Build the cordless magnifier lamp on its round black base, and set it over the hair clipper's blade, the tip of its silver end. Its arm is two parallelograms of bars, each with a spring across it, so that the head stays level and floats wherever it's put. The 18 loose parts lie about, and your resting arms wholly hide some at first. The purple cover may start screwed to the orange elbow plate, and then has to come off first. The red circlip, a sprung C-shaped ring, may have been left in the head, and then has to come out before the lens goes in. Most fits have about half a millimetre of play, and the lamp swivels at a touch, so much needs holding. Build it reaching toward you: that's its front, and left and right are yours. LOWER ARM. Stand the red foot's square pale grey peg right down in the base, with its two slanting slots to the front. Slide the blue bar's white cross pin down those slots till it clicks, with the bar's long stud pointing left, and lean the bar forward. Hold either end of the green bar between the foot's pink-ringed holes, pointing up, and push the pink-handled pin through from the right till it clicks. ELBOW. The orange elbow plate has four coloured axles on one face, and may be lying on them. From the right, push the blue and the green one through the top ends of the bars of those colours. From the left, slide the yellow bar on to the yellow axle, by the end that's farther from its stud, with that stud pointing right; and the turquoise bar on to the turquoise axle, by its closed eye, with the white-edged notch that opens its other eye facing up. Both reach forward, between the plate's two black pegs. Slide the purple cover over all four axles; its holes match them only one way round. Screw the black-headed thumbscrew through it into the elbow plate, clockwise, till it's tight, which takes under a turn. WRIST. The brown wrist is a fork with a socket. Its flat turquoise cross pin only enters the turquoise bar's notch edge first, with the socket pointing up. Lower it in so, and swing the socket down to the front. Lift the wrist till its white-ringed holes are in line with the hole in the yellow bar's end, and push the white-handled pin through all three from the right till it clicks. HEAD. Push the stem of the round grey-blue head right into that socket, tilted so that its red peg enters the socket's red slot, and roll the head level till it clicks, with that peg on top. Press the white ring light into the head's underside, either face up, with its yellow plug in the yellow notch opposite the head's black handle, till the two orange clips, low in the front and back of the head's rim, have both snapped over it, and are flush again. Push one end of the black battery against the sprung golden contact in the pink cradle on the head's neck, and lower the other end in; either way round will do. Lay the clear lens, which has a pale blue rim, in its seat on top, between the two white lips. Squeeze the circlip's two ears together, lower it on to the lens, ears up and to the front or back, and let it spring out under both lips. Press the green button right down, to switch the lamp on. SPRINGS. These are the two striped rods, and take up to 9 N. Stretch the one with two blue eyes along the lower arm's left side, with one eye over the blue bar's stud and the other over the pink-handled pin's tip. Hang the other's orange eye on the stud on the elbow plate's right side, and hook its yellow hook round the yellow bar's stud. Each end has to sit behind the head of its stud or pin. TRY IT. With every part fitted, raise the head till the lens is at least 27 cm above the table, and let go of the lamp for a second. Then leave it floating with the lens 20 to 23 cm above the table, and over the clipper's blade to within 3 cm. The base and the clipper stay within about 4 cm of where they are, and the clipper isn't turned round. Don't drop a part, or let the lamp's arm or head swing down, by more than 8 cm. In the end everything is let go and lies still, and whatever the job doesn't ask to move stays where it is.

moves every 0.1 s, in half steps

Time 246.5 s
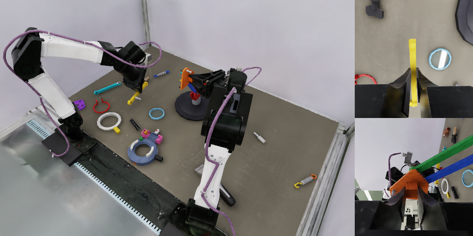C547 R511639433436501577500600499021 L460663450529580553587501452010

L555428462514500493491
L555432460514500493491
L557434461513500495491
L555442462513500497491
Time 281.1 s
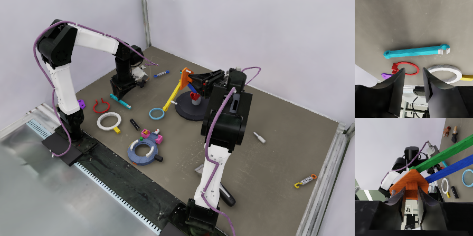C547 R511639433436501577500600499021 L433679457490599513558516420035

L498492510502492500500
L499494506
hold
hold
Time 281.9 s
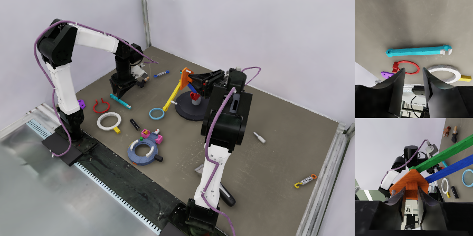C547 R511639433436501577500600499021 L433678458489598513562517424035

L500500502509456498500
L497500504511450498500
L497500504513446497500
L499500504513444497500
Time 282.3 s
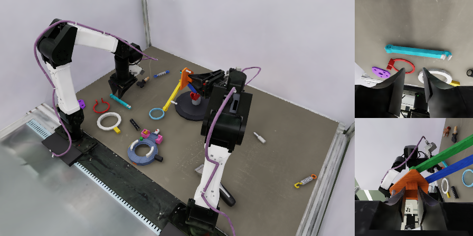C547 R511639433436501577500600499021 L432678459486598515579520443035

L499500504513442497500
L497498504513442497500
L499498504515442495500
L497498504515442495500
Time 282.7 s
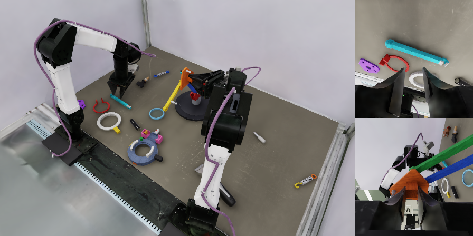C547 R511639433436501577500600499021 L432678460483597516591521464035

L497496504517444495500
L496496501517444495500
L496496501517444495500
L494496501517442495500
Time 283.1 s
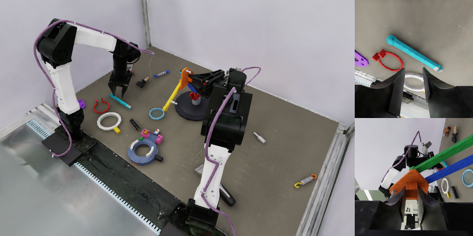C547 R511639433436501577500600499021 L432678461480597517597521490035

L492494498517442495500
L490494498520442494500
L489494496520442494500
L487494495520442494500
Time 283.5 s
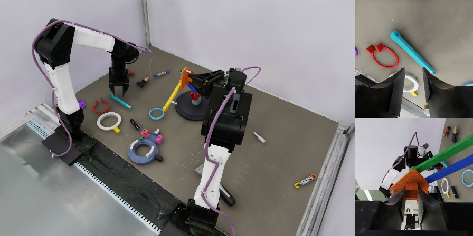C547 R511639433436501577500600499021 L431678461478596518597519517035

L488494500520442494500
L488496500519442496500
L490496498519444496500
L490496498519444496500
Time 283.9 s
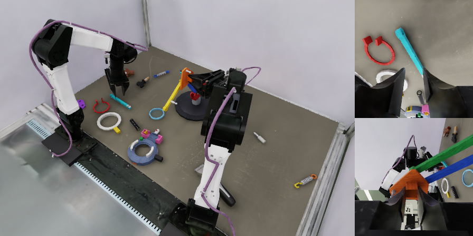C547 R511639433436501577500600499021 L431678462476595519589514543035

L489496496522444494500
L489496496522444494500
L489496496522446494500
L488496498522444494500
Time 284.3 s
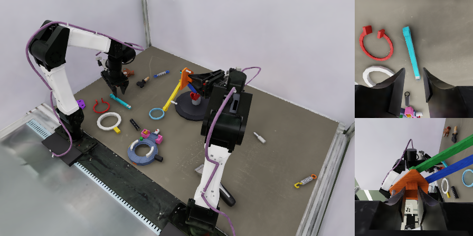C547 R511639433436501577500600499021 L430677462473594520575507566035

L488498498517460497500
L489498496513474498500
L491498494508488502500
L491498492506494501500
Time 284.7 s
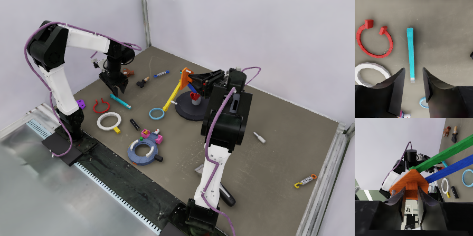C547 R511639433436501577500600499021 L429677462472594521565503576035

L491498492
L491498492
L493496493
L498498498
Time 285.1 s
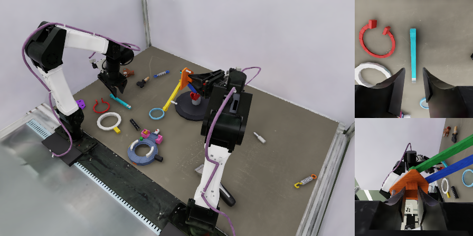C547 R511639433436501577500600499021 L428677461471593522564501577035

hold
hold
hold
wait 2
L495518503
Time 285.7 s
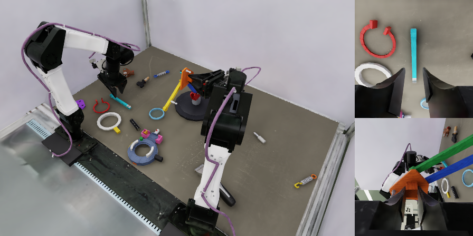C547 R511639433436501577500600499021 L428677461471593522564502577035

L493532507
L490542510
L492542517
L496532518
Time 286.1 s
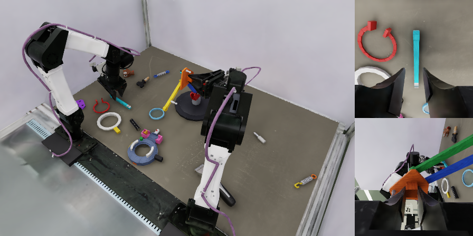C547 R511639433436501577500600499021 L427681461471593522564502577035

L497528516
L499524514
L498526512
L496526509
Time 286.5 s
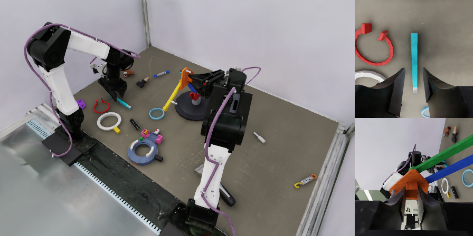C547 R511639433436501577500600499021 L427684462471593523564501577035

L494526509
L494526509
L496524509
L496520509
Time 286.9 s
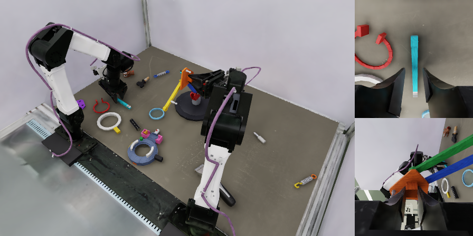C547 R511639433436501577500600499021 L426687462471593523564501577035

L496514507
L496510507
L495508505
L495508505
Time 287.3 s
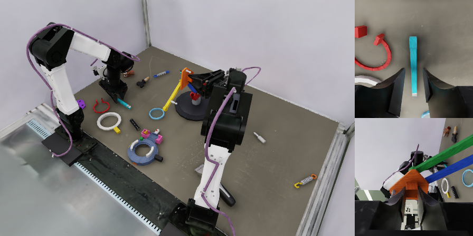C547 R511639433436501577500600499021 L426687462471593523564501576035

L497508505
L500506502
hold
hold
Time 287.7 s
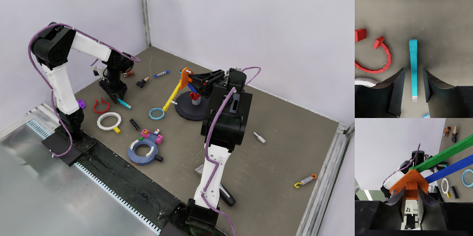C547 R511639433436501577500600499021 L426688463471593522565502576035

hold
hold
L502498500502500500465
L502498500502500500465
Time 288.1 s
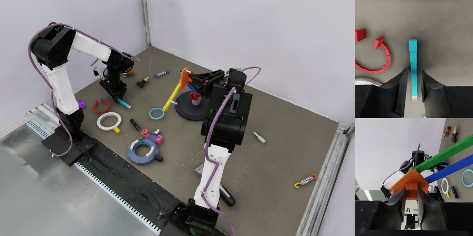C547 R511639433436501577500600499021 L426688463471593522565502576017

L500498500502500500477
L498498502502498500492
L498498502502498500492
L500498502502500500492
L507458495502506500491
L513418488502510502491
L535400480506524501491
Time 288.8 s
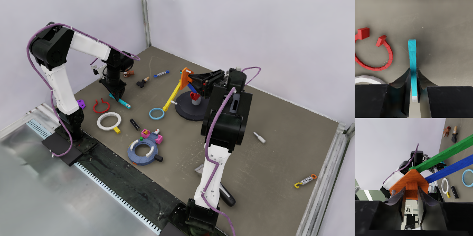C547 R511639433436501577500600499021 L428682463472593525567500574010

L556394475510538502491
L565414462509548504491
L562432455507550506491
L561438459509550506491
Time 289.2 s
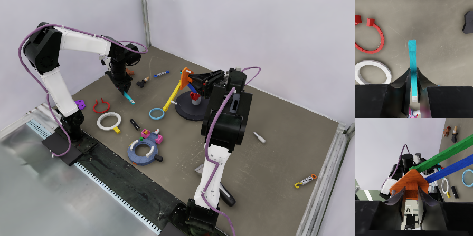C547 R511639433436501577500600499021 L438673457478591534581497559010

L562434464511550504491
L566430468514550503491
L566430468516550503491
L566430468516550503491
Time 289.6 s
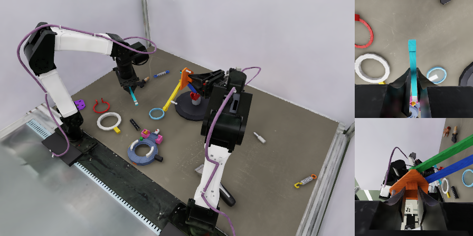C547 R511639433436501577500600499021 L450664451488589545594496533010

L564430468516550503491
L566428468516552503491
L565430470516552503491
L566432468515552505492
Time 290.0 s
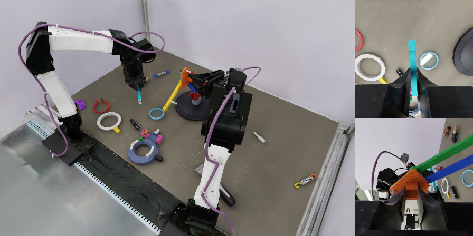C547 R511639433436501577500600499021 L460655445501585552599493509010

L566436468515552505491
L568440467515552507491
L568444467515552507492
L568444467515552507491
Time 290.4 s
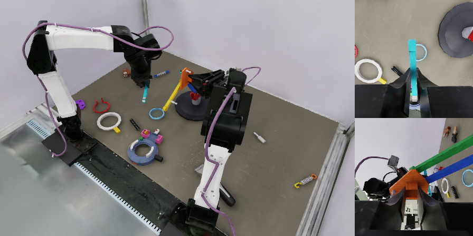C547 R511639433436501577500600499021 L470647440513582556599494487010

L570442467517552508491
L570442467517554508491
L572442466517554506491
L571444463517554506492
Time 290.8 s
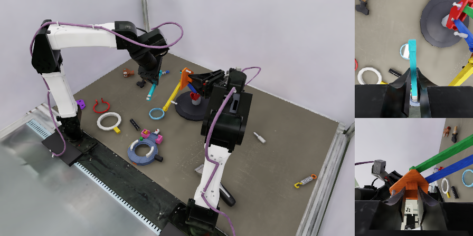C547 R511639433436501577500600499021 L480640435525579556593497462010

L573442462517554506491
L564454466514542503491
L553468472509530504491
L535482479505520503491
